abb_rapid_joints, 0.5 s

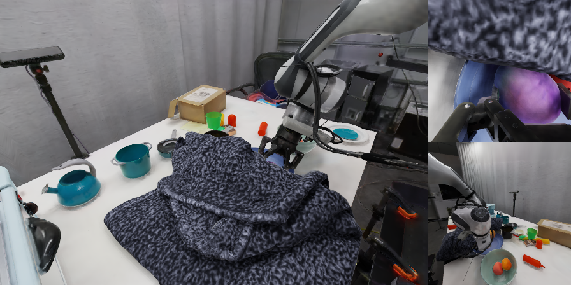R joints 14 22 -19 -131 65 135 -3, 519 58 44, 10 56 -82, 79 45 41, 66. Camera 297 569 500, 57 -62 -54, -75 -66 -4
MoveAbsJ [14.4,21.5,-18.7,-131.0,65.5,134.8,-2.7], vmax, fine, tool0;
g_MoveTo 65.6;

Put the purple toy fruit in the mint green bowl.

MoveAbsJ [12.9,18.0,-20.8,-131.4,60.5,132.2,-0.4], vmax, fine, tool0;
g_MoveTo 25.1;
